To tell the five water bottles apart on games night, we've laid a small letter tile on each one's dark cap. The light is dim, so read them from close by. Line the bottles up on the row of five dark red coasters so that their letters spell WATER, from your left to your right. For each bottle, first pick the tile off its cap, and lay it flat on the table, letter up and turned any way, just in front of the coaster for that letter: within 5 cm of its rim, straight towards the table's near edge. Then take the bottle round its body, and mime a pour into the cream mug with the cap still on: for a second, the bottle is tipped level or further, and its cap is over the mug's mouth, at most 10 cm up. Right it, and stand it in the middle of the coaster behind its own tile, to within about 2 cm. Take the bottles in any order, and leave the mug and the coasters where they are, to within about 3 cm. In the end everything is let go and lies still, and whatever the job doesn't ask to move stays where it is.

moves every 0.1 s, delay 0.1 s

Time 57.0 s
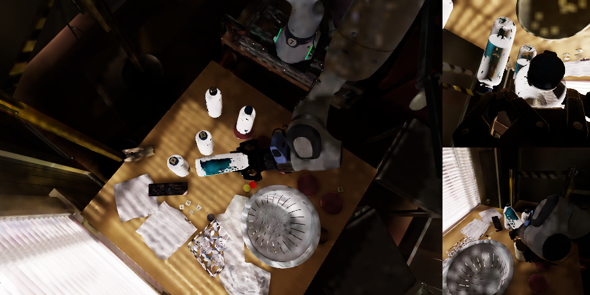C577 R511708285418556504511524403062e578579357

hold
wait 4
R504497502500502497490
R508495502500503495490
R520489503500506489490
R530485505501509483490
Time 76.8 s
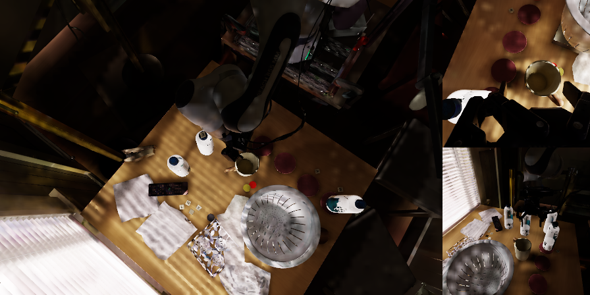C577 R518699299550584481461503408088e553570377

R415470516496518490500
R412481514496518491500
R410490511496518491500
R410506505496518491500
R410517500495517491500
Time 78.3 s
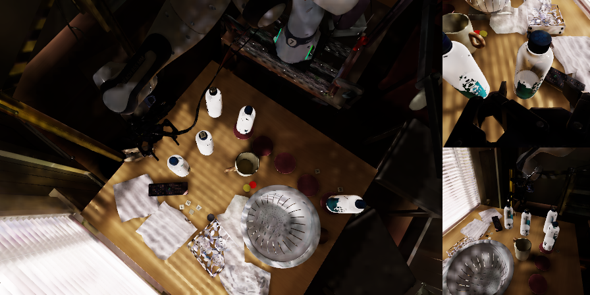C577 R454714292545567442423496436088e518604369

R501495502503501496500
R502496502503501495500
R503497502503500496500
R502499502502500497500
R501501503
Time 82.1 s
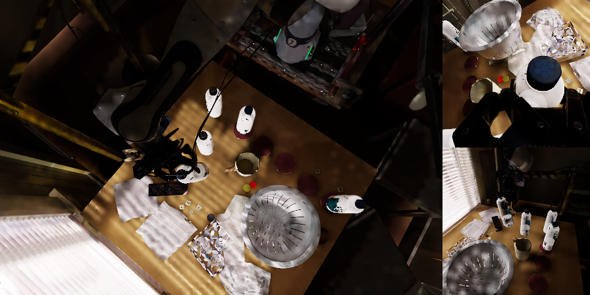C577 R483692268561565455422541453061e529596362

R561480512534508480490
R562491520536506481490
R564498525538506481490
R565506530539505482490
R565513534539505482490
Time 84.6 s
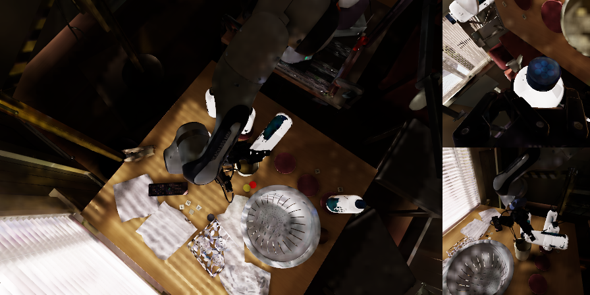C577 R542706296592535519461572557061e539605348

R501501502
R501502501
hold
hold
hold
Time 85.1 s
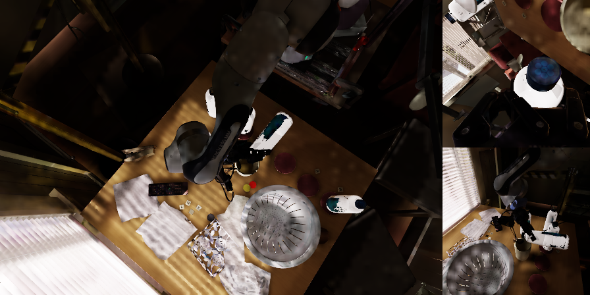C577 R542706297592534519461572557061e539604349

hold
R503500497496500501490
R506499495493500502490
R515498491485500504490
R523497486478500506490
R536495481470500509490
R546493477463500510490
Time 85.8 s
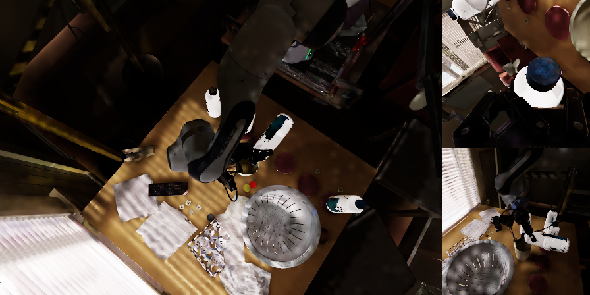C577 R545706295590540516457578546061e542599350

R552491477460500512490
R555490480459501513490
R554490482459501514490
R552490484459501515490
R549491484461501517490
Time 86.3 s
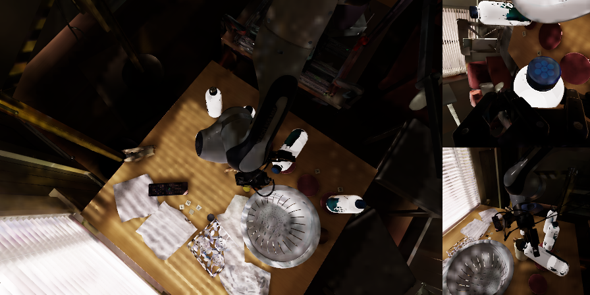C577 R563705285583556494444583503061e555582358

R546491484462501518490
R543491483464501520490
R540491482465500521490
R536491481468500522490
R533491480470499523490
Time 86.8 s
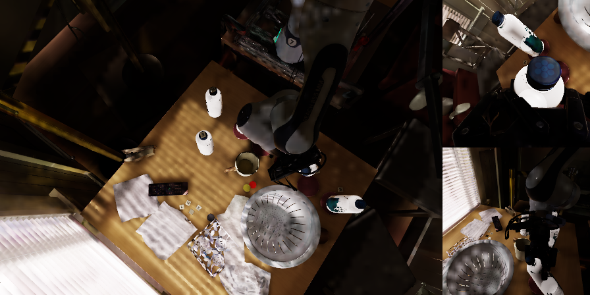C577 R584703276567564464426557463061e568570370

R528493478473499523490
R524495475475499524490
R519501473478499523490
R515507472481499522490
R509517474486499518490
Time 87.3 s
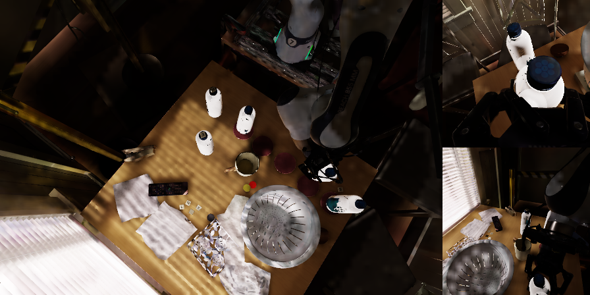C577 R595702270550567445417519447061e575568372

R504528473490500514490
R499536476494501509490
R496541479497502506490
R494537482499502504490
R495530483500503502490
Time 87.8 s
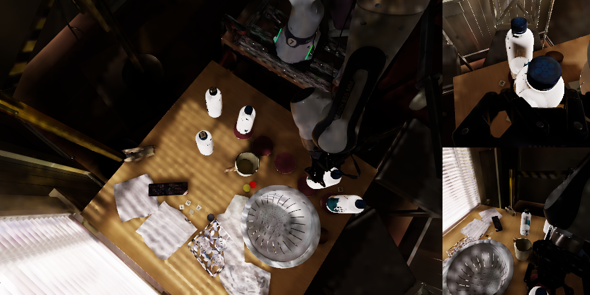C577 R598710267544567440417505444061e577571367

R496520483500503501490
R497512484
R497507485
R497505486
R497505487
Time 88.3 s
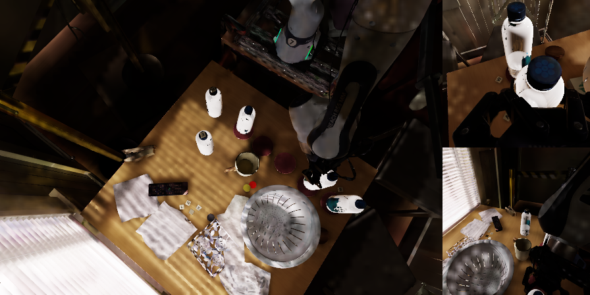C577 R597714266544567440417504444061e577574363

R497505487
R497506489
R498506493
R499505496
R500502499
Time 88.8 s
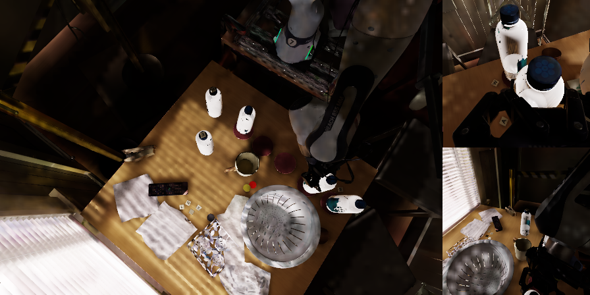C577 R597715263542567439416504446061e577575361

hold
R499498501
R499497502
R499497502
R500497502
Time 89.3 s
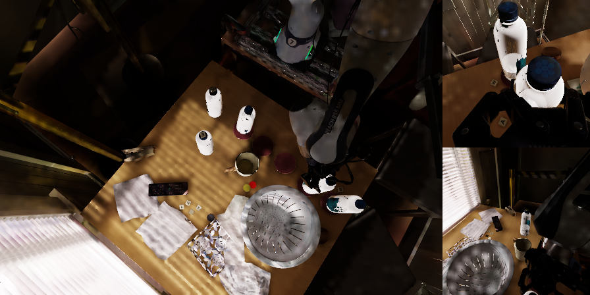C577 R596716263542567439416504446061e577576360

R500497501
R500497501
R500497501
R500497501
R500500501
R500503502
R500504502
R500505502
R500506502500500500527
R500507502500500500527
R500506502500499500527
R501505502500499500520
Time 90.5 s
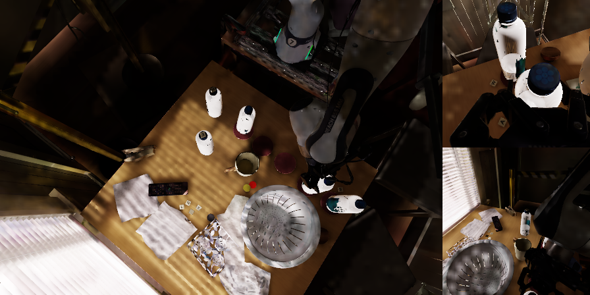C577 R596716263541567438415504447078e577576361

R497499507500499500511
R493492513
R482484528
R472478544
R456473557500494503500
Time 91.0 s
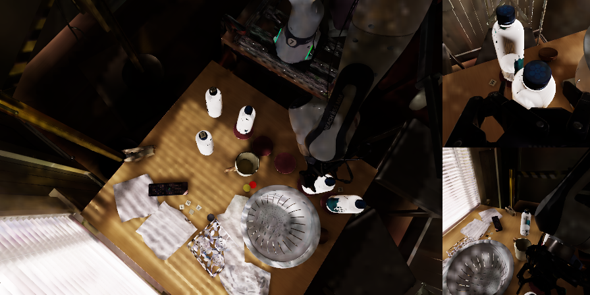C577 R593713265540567438415502447088e576573365

R445469564499490504500
R439470559499486506500
R439473553499482508500
R442478544499480510500
R444482538500478511500
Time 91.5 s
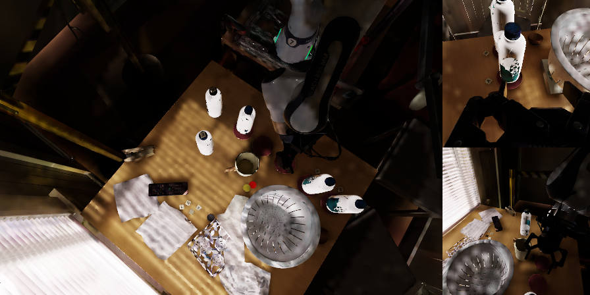C577 R567702282539572443426488434088e571565381

R445486534502476512500
R445489531503476512500
R443490529505475513500
R441490526505475514500
R438489524507475516487
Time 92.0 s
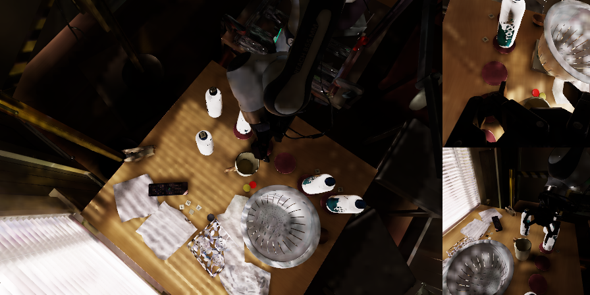C577 R542696291537581455454474415088e567562390

R436490524508474516487
R434490524510474517479
R432490525512473518489
R430492526514473519478
R428494527516472520487
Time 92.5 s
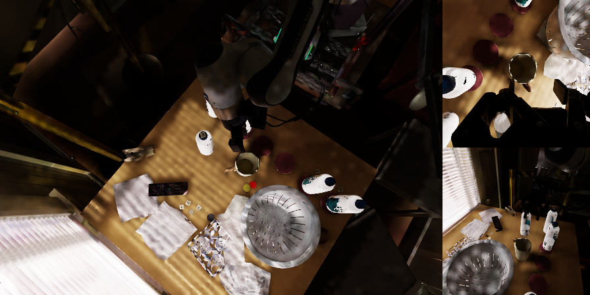C577 R516688298524593472491473404064e564562392

R428499527518473520477
R428505526519473520486
R438516523518476516489
R447525520517480513500
R463538517514486508500
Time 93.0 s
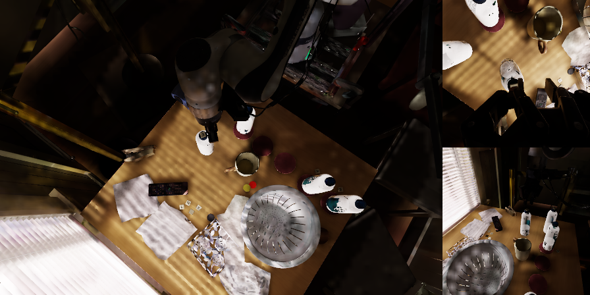C577 R492684304503599490524489404040e561563389

R474546513512490505500
R483545510509494502500
R487541509507495501500
R489530508506497501500
R491521507505497500500
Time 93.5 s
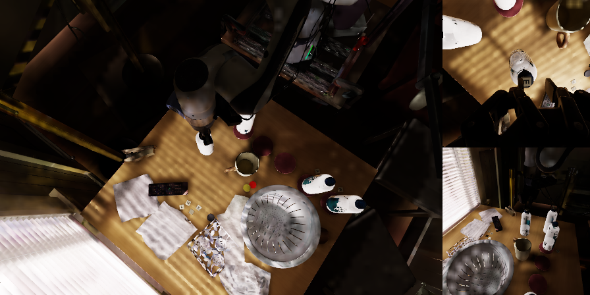C577 R488695306500600496530496405040e558566383

R492515507505498500500
R493512507505498500500
R494512508505498500500
R494513508505498499500
R495512508504498499500
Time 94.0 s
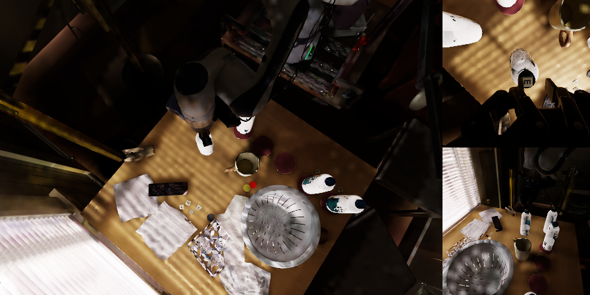C577 R487696306499600497531497405040e557567381

R496509506504498499500
R499505503
hold
R502498499
R502497500
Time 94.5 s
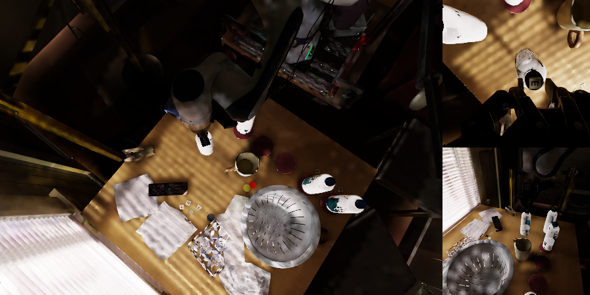C577 R486699307500600501533501406040e556568378

R501497501
R501498502
R501498502
R502498501
R502498501
R502498501
R502498501
R502502501499500500487
R502505501499500500487
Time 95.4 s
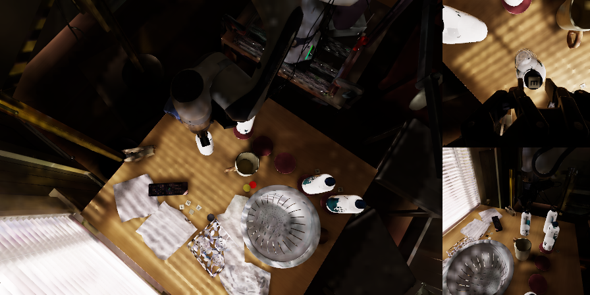C577 R486699307500600501533501405037e556569378

R502505501499500500491
R502505501
R502505500
R501504500
R501504500
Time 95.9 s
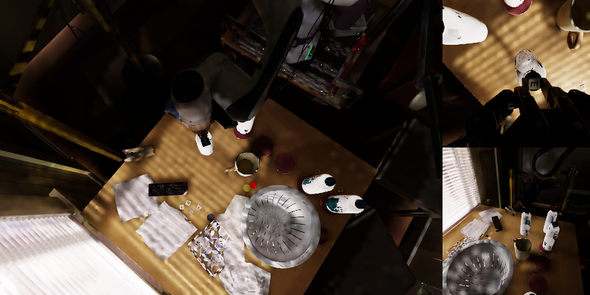C577 R486699308501600501533501406028e556568378

R500503499
R500502499499500501472
R501502500499500500472
R501501501500500500476
R502501501500500500482
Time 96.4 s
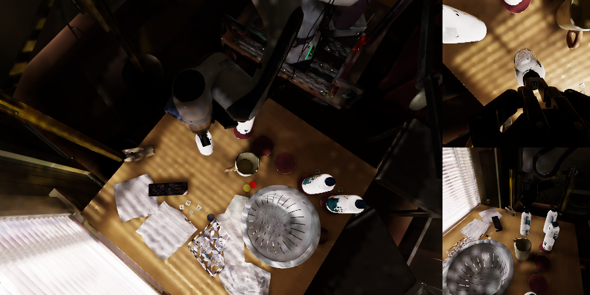C577 R486699307499600500533500406018e556568379

R502501502500500499482
R502501502500500499482
R501501502
hold
hold
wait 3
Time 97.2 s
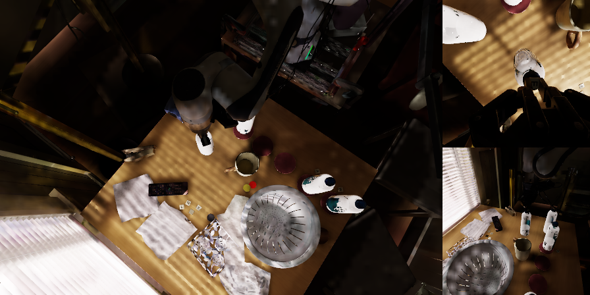C577 R486699307500600499533499406018e556568379

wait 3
R501494501
R501487501
R506478500501498500490
R510470499502496500490
R524473497503490500490
R538478495504484500490
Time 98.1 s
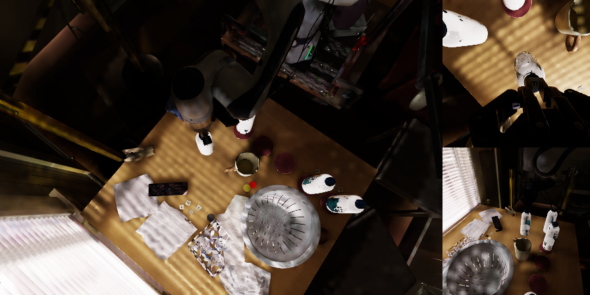C577 R489697308502600501536500407018e557567380

R556495494505476499490
R568509494506470499490
R574522496507467499490
R574530497506465500490
R570535498504465500490
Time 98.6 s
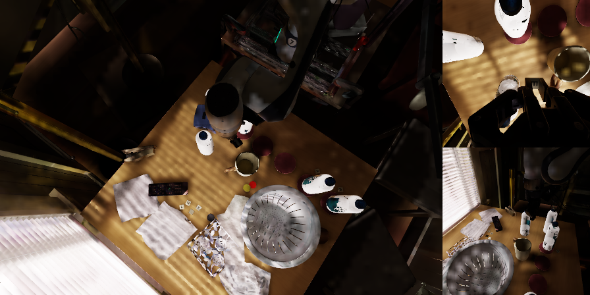C577 R515703307506599511566504425018e562566381

R565539498503465501490
R561544501501465501490
R559548502500465502490
R556552509498466501490
R553554514496467501490
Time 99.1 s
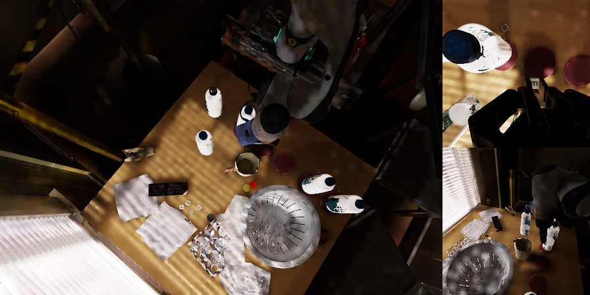C577 R543720312503599516591504459018e566568375

R544552521492471501490
R537549526489475501490
R526543525487481500490
R518538522487485500490
R510535511489490500490
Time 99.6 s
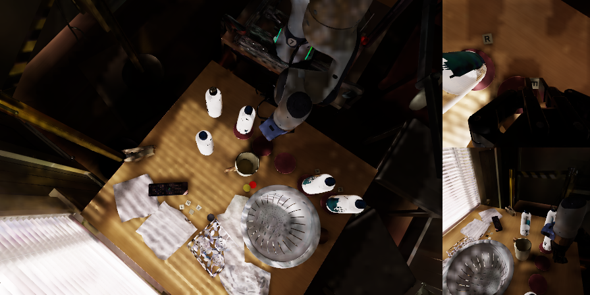C577 R557738323501600508599501485018e567572367

R504534501492493501490
R499529492494496501490
R496525487496497501490
R496516484497497501490
R495509481497497501490
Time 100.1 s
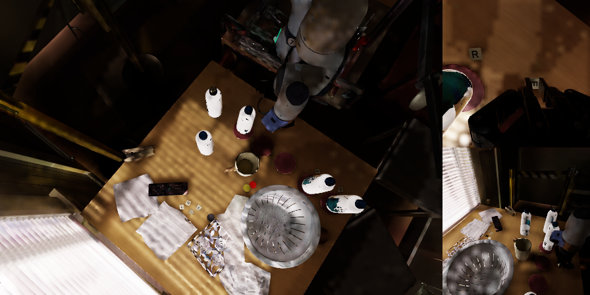C577 R560749330501600503600499490018e565580357

R495504480496498501490
R495501480496498501490
R496500481496498501490
R496500482497498501490
R496501485498499501490
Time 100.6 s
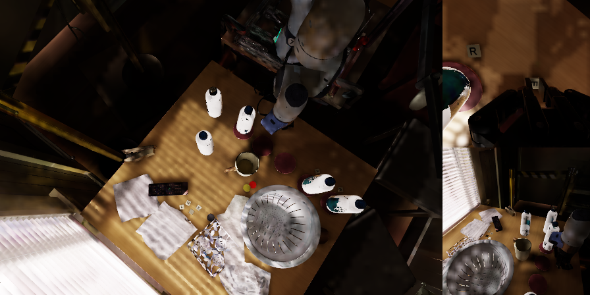C577 R559750327501600501600499492018e565582355

R498502490
R500502495
R501502499
R502500501
R502499501
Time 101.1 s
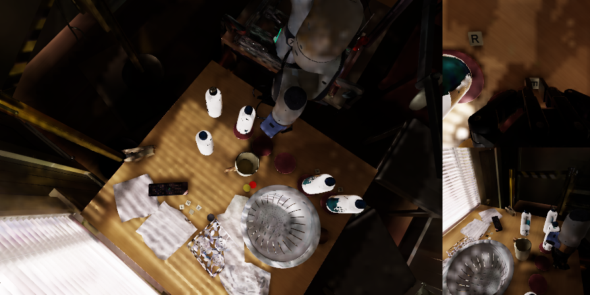C577 R558751325500600500600500493018e565582355

R502499500
hold
hold
hold
hold
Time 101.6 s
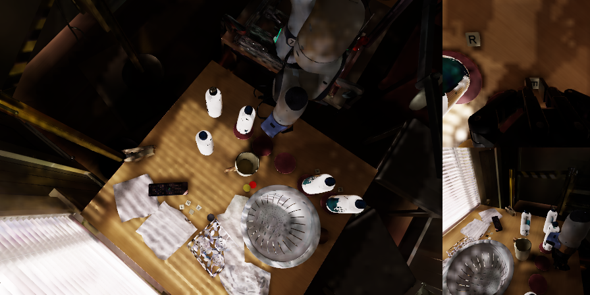C577 R559751325500600500600500492018e565583354

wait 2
R500501501
R500503501
R500502501500500500516
R500502501500500500516
R500494501500500500516
R500486501500500500508
R500474498502499500500
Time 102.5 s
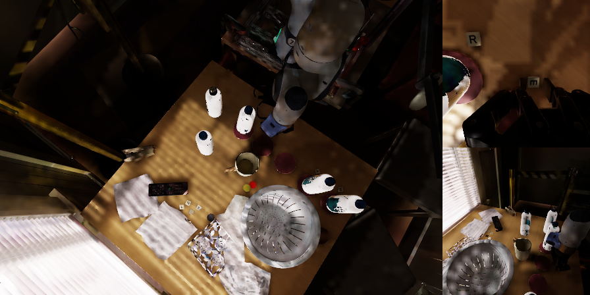C577 R559751325500600500600500492034e566581356

R499462496504498501500
R496455491511495501515
R493452485515492502515
R482449479519488504528
R473449476521485505519
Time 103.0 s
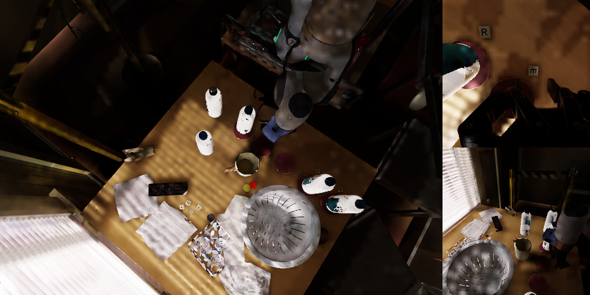C577 R557741321498600509600502496048e567575362

R459449477522481506536
R448450478523479507528
R436454477524476507523
R430458476524474508513
R425468472525472507500
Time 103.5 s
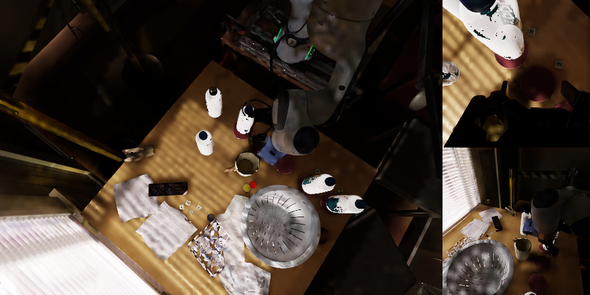C577 R537721311481592534597511524088e568573366

R423478470526472507500
R421488470527473506500
R420494470528474505500
R426498477526478504500
R433500483524482503500
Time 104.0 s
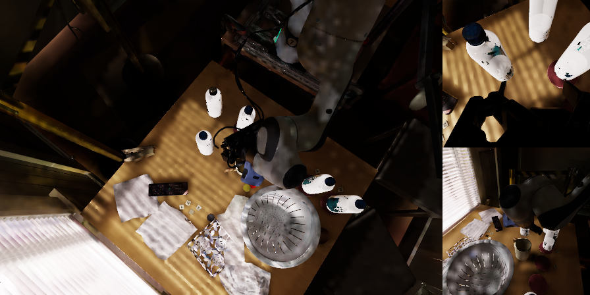C577 R507712302458577548582510556088e566581356

R451501490519487501500
R465501494515492500500
R481500496510495498500
R492500498507497498500
R498499499506498497500
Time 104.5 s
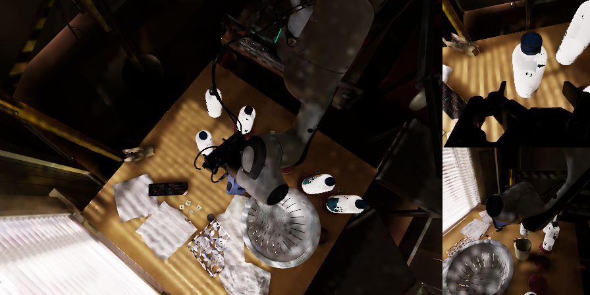C577 R493713300449568553575505566088e564589349

R500499501505499497500
R501499501505499497500
R501500501504499497500
R502501500503500497500
R503502500502500498500
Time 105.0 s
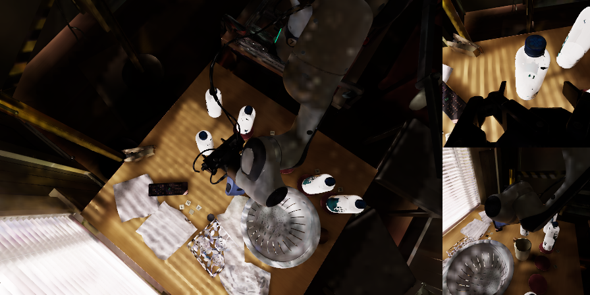C577 R493712300449567554574502567088e563590348

R503502500
R503502500
R502501500
hold
hold
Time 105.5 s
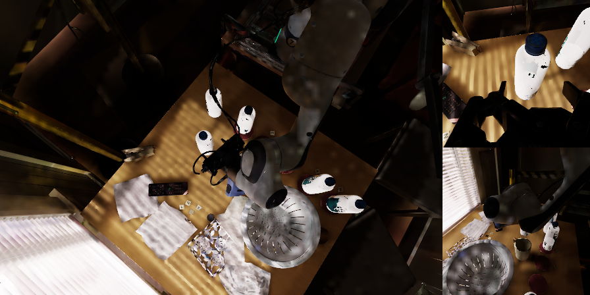C577 R493712299449566555574500567088e563591348

R502500501
hold
hold
hold
hold
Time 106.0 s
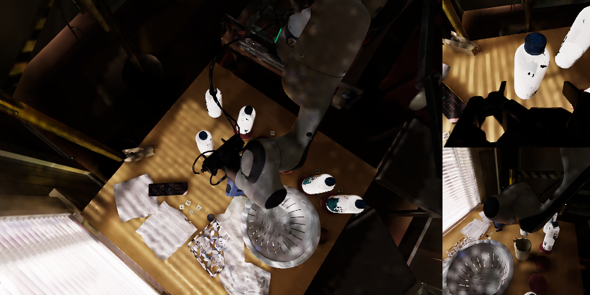C577 R493713300450567555574500567088e562591348

R497501504
R494503507
R485509517
R478514525500501500500
R474518529
R472519528
R476517523499497501500
